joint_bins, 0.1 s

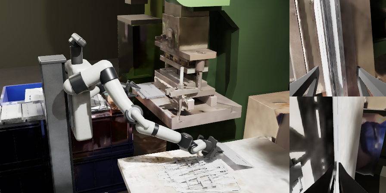R joints -24 26 1 -46 -65 -20 -4, 625 -421 47, 89 -1 -46, 46 -1 89, 6. L joints 32 24 40 -132 -42 -41 -39, 435 288 173, 88 -36 -31, -28 12 -95, 55. Camera -335 -1691 915, 36 87 -34, 92 -38 0

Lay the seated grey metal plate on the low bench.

127 129 125 126 131 129 119 32 128 128 128 128 128 128 128 157
